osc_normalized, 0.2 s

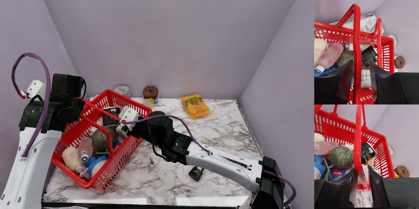R 302 159 334, 54 84 -9, 77 -45 45, 21. L 316 356 390, 64 58 -50, 77 -43 48, 32. Camera -79 30 826, 70 1 -72, 2 -100 1

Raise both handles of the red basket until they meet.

[0.000, 0.000, 0.000, 0.000, 0.000, 0.000, 0.61, 0.000, 0.000, 0.000, 0.000, 0.000, 0.000, 0.38]
